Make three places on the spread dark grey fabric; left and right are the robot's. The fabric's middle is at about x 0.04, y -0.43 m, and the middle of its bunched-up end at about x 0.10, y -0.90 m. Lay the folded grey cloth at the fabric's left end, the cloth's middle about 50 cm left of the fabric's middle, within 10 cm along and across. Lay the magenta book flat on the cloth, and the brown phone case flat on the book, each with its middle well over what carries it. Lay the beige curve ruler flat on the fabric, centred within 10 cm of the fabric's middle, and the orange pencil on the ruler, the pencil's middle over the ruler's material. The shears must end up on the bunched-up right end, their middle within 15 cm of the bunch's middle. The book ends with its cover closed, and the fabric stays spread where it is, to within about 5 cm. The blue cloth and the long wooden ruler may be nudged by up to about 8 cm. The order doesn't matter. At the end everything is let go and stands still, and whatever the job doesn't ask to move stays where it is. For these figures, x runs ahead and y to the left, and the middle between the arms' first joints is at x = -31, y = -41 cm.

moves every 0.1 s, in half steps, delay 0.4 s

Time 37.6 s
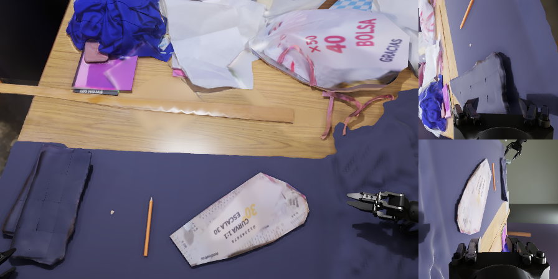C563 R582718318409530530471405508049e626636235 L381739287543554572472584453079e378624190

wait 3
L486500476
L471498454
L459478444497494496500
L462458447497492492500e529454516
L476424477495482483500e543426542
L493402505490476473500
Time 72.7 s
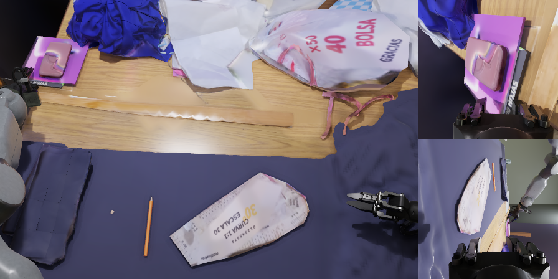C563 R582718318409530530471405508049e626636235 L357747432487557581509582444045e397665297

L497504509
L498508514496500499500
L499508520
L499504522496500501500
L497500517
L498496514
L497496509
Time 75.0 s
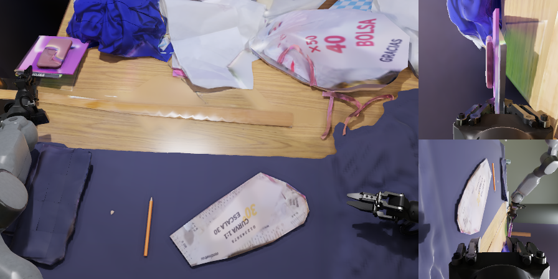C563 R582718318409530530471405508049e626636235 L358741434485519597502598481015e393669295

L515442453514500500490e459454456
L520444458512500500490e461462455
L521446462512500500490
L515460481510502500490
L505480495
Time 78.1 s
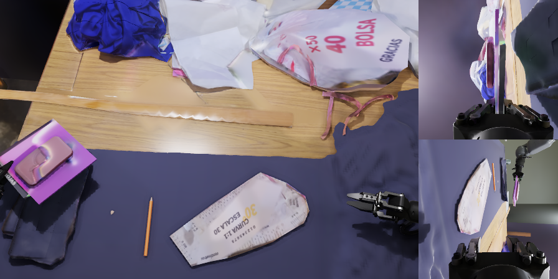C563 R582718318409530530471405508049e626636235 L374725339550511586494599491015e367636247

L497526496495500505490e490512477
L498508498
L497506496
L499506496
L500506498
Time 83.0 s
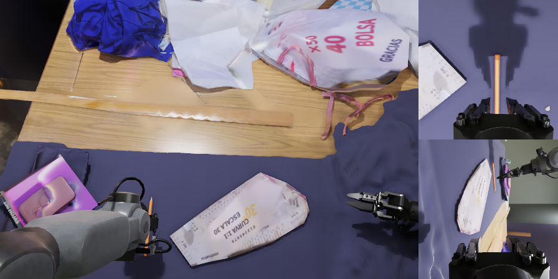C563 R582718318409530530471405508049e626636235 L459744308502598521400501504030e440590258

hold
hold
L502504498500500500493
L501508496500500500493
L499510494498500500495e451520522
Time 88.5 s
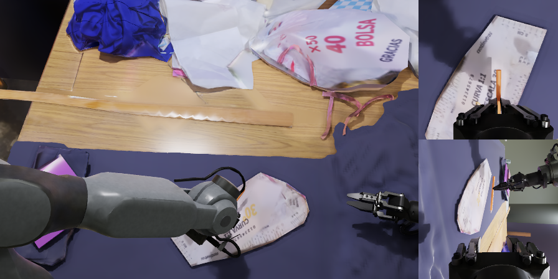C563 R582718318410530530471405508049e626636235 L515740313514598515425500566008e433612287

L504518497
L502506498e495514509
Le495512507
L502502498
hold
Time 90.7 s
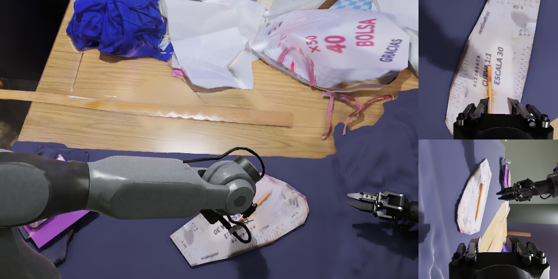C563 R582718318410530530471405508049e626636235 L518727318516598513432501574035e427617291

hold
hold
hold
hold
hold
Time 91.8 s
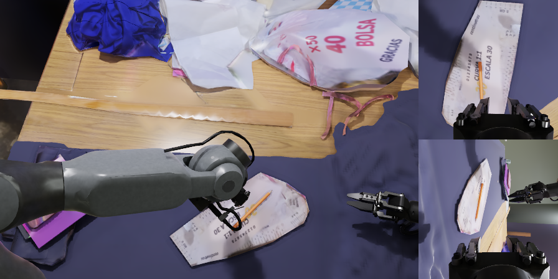C563 R582718318410530530471405508049e626636235 L515722321516598514432501573035e422615287

done
